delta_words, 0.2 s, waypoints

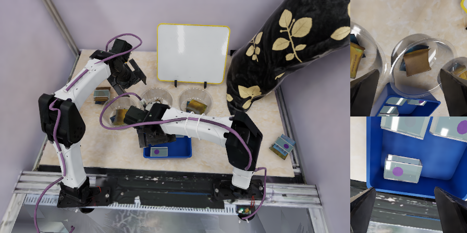R -70 746 302, -5 94 33, 98 -2 20, 84. L -179 721 547, 9 92 39, 80 -30 51, 87. Camera 864, 0 87 49, 100 0 0

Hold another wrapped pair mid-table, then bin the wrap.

R left 2 up 13 away 10 tipaway 6 ccw 10 open 1 L left 43 down 13 away 5 tipnear 3 cw 9 tipleft 5 open 1
